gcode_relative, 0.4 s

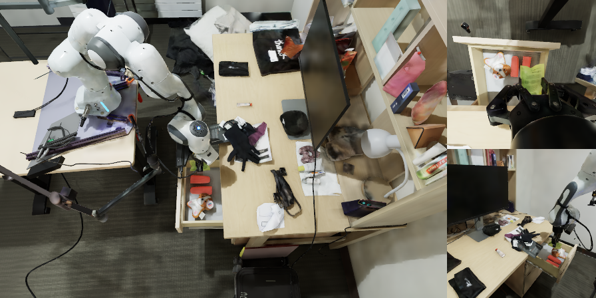R 432 -352 -1, -6 0 -100, 2 100 -1, 54. Camera 475 -904 1275, 6 44 -90, 99 -10 1

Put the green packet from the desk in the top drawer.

G91 G1 X-5.6 Y-16.5 Z-43.1 A-0.6 B-1.3 C-3.1 S14.0
